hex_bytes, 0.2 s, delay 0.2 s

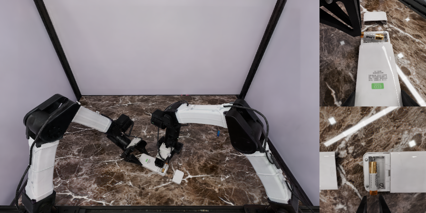R 31 640 387, -13 95 -29, -89 1 46, 14. L -80 659 404, 75 55 -37, -44 0 -90, 54. Camera 678, 0 65 76, 100 0 0

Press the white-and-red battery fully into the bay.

7FB7FF80580780D80BDB18008008008008008008E7
